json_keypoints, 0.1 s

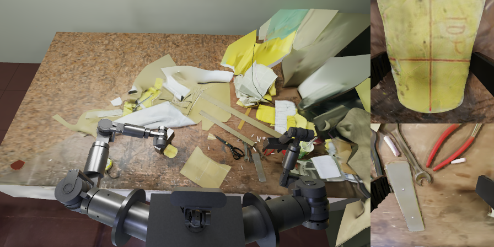R 422 -532 93, 2 2 -100, 0 -100 -2, 96. L 446 187 16, 0 0 -100, 85 -52 0, 87. Camera -116 38 1419, 48 1 -88, 3 -100 0
{"right": {"points": [419.4, -533.9, 212.8, 422.1, -473.8, 94.0, 421.8, -589.6, 91.8]}, "left": {"points": [446.4, 187.4, 135.9, 492.2, 159.6, 15.9, 400.6, 215.2, 15.9]}}

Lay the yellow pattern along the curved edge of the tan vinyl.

{"left": {"points": [446.4, 186.7, 149.1, 487.9, 161.7, 29.2, 405.2, 211.7, 29.1]}}
